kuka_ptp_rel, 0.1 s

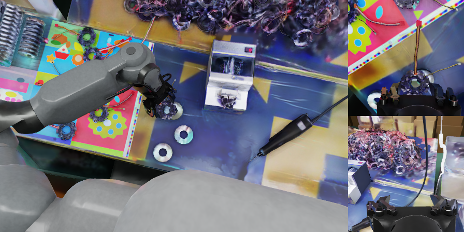R joints 84 -75 -85 116 4 -30 -78, 297 -463 269, 78 28 -57, 34 -94 0, 89. L joints 36 -51 24 -99 -149 -13 -80, 319 88 55, -13 -23 -97, 87 -49 0, 61. Camera 108 12 1133, 18 4 -98, 23 -97 0

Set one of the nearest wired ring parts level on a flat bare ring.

L: PTP_REL {A1 -1.18, A2 -0.41, A3 1.84, A4 1.09, A5 -0.85, A6 -0.23, A7 1.16}
L: GRIP(46.8)
